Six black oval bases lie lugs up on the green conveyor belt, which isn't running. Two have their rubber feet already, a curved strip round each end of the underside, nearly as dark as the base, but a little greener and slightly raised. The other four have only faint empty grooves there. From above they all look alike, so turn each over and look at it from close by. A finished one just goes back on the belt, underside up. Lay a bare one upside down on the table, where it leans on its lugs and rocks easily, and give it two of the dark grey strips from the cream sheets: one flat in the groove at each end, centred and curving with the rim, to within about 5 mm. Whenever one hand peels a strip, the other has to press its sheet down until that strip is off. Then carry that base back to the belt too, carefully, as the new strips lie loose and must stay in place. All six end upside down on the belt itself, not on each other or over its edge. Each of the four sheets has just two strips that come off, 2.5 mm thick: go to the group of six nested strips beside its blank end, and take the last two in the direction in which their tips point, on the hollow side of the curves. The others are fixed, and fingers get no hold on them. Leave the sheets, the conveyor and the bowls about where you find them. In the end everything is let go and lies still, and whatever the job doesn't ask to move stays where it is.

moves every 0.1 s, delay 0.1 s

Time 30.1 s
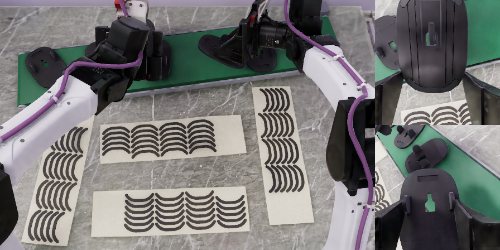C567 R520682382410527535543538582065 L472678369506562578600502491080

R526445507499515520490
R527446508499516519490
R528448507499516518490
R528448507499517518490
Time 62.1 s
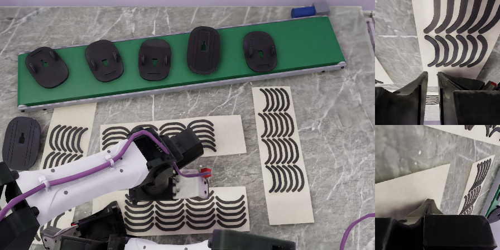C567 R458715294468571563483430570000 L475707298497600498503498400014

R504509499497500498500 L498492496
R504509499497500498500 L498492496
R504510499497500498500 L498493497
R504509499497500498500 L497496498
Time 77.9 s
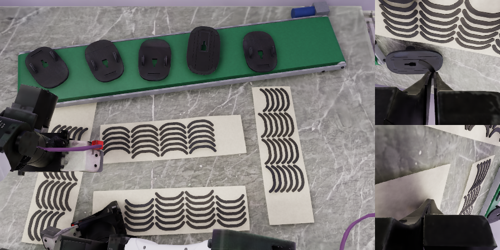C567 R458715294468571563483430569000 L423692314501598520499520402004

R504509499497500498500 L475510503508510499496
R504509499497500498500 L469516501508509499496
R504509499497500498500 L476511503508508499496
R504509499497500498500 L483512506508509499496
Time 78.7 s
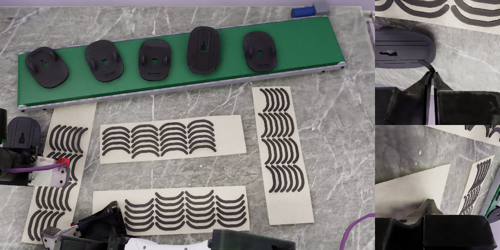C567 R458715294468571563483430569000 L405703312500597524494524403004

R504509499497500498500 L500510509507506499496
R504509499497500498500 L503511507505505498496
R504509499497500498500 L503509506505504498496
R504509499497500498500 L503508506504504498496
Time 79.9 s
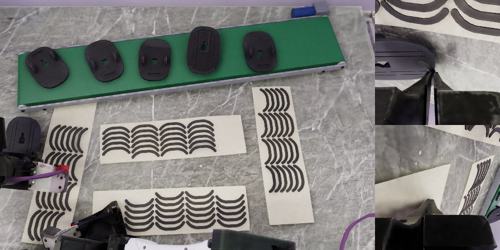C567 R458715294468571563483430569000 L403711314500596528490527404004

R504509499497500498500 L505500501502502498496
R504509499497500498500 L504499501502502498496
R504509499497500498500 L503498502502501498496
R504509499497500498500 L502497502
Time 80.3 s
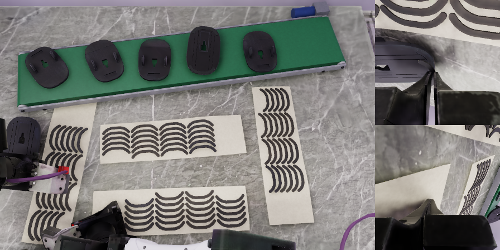C567 R458715294468571563483430569000 L404711314502596528489528405004

R504509499497500498500 L501497502
R504509499497500498500
R504509499497500498500
R504509499497500498500
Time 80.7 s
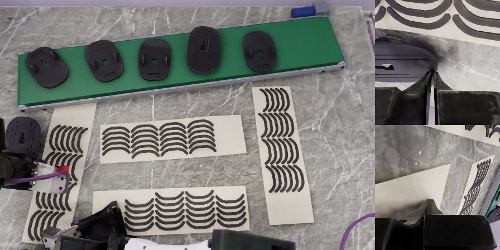C567 R458715294468571563483430569000 L405711314503596529488530405004

R504509499497500498500
R504509499497500498500 L499501501500501501496
R504509499497500498500 L498503503
R504509499497500498500 L498505503499502501496
R504509499497500498500 L498508503
R504509499497500498500 L499509501497501501496
R504509499497500498500 L500509500497501500496
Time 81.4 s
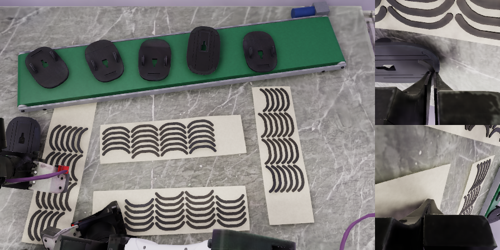C567 R458715294468571563483430569000 L404711315503595530487530405004

R504509499497500498500 L500507499
R504509499497500498500 L499505499
R504509499497500498500 L500504499
R504509499497500498500 L500504499
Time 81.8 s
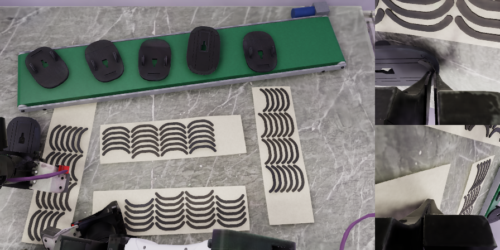C567 R458715294468571563483430569000 L404712315503596529487529405004

R504509499497500498500 L500504499
R504509499497500498500 L500502499
R504509499497500498500
R504509499497500498500
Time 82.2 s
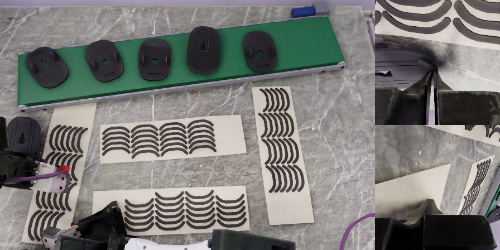C567 R458715294468571563483430569000 L404713315504596528487528405004

R504509499497500498500
R504509499497500498500 L499500499500500501514
R504509499497500498500 L499500499500500501512
R504509499497500498500 L500500500500500501511
R504509499497500498500
R504509499497500498500
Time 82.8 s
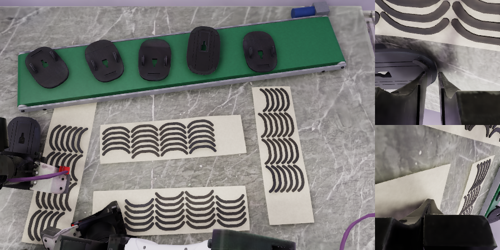C567 R458715294468571563483430569000 L404713315504596527486528405016

R504509499497500498500
R504509499497501498500 L499498501
R504509499497500498500 L499496501502500501500
R504509499497500498500 L499491503504500501500
R504509499497500498500 L499487505506500501500
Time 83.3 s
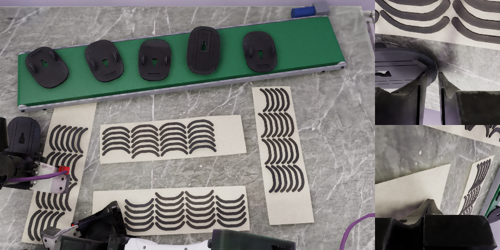C567 R458715294468571563483430569000 L404713315503596528486528405016

R504509499497500498500 L499477507510500502500
R504509499497500498500 L499471509512500502500
R504509499497500498500 L501463508512500502500
R504509499497500498500 L505459507511499502500
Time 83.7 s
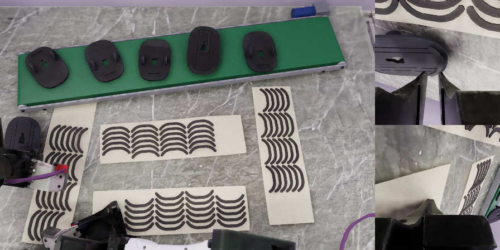C567 R458715294468571563483430569000 L404707317501593537486537408016

R504509499497500498500 L517457505507499501500
R504509499497500498500 L527453505504497501500
R504509499497500498500 L536460501499495500500
R504509499497500498500 L538471495494492499500
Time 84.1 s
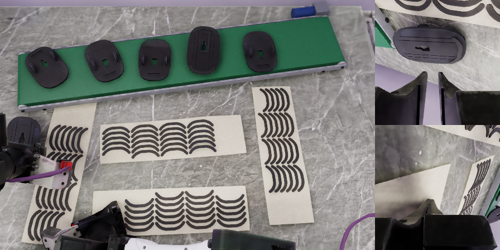C567 R458715294468571563483430569000 L410695320501589545481544412016

R504509499497500498500 L537480490491490498500
R504509499497500498500 L522489490491489499500
R504509499497500498500 L523492490491488499500
R504509499497500498500 L527493491491488499500
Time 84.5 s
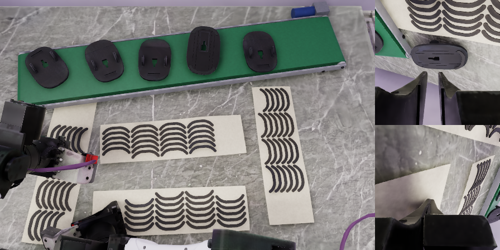C567 R458715294468571563483430569000 L423690319501592539482538409016

R504509499497500498500 L538492493491490499500
R504509499497501498500 L531492495493491498500
R504509499497501498500 L529494494493490499500
R504509499497501498500 L531495493492489499500
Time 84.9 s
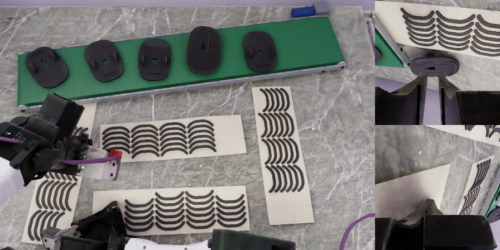C567 R458715294468571563483430569000 L434689317499595531485530406016

R504509499497500498500 L540496494491491499500
R504509499497500498500 L533497495493491499500
R504509499497500498500 L531499494493490499500
R504509499497500498500 L533500493492490499500
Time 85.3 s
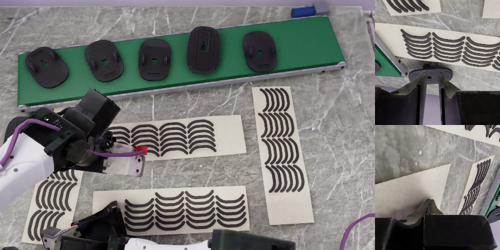C567 R458715294468571563483430569000 L445690316498597523488522403016

R504509499497500498500 L542501493491491498500
R504509499497500498500 L535501494492493498500
R504509499497500498500 L534504492492492498500
R504509499497501498500 L535507491491492498500
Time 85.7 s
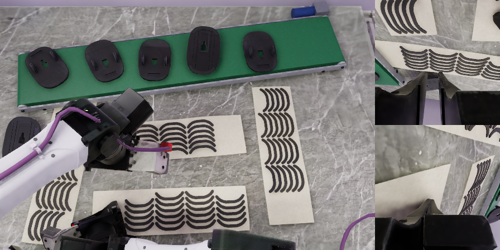C567 R458715294468571563483430569000 L456691315496599516492516402016

R504509499497501498500 L543510491490493497500
R504509499497500498500 L536508492491494497500
R504509499497501498500 L534510488491493497500
R504509499497501498500 L534511486491493497500
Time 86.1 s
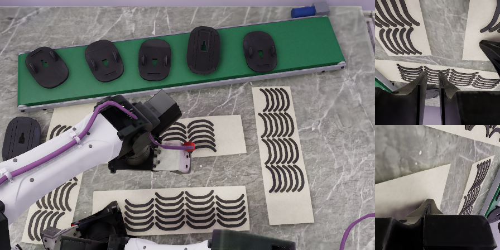C567 R458715294468571563483430569000 L467695314496599509495509401016

R504509499497501498500 L532511485492494497500
R504509499497500498500 L528514478492495498500
R504509499497501498500 L522513472493495497500
R504509499497501498500 L517511467496495497500
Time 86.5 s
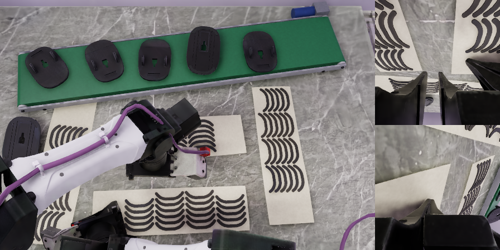C567 R458715294468571563483430569000 L475700309496600503498503400016

R504509499497500498500 L510513462497496497500
R504509499497500498500 L505514463498496497500
R504509499497500498500 L505509470500496495500
R504509499497501498500 L508500482501495493500
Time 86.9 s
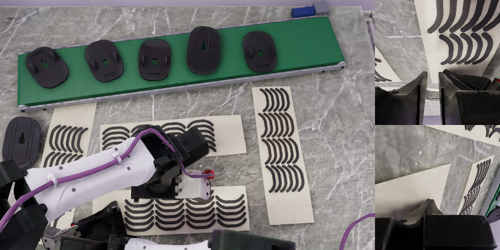C567 R458715294468571563483430569000 L476707299493600499498499400016

R504509499497501498500 L509501488501495493500
R504509499497500498500 L509504491501496494500
R504509499497501498500 L506504491500497495500
R504509499497500498500 L506504492500498495500
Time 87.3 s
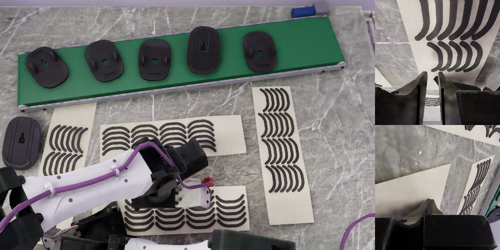C567 R458715294468571563483430569000 L476709295496600501500501400016

R504509499497500498500 L506502495500498495500
R504509499497500498500 L506503496500498495500
R504509499497501498500 L506500496500498496500
R504509499497501498500 L506501496499498496500
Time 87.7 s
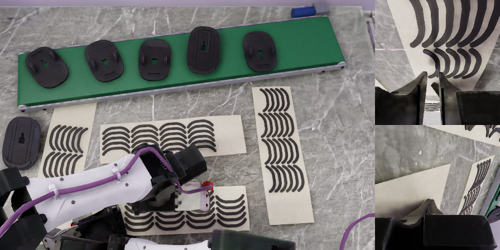C567 R458715294468571563483430569000 L476712295497600502500502400016

R504509499497501498500 L505502496499498497500
R504509499497500498500 L504502495499498497500
R504509499497501498500 L503502495499498498500
R504509499497501498500 L503502495498498498500
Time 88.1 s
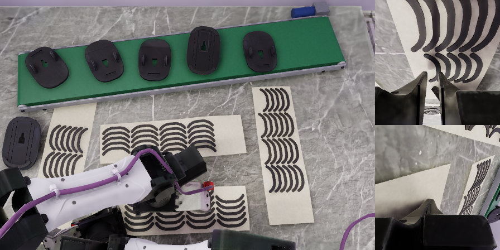C567 R458715294468571563483430569000 L477713295498600502500502400016

R504509499497500498500 L503500495498498498500
R504509499497500498500 L502500495498498498500
R504509499497501498500 L502500494498498499500
R504509499497501498500 L502499494
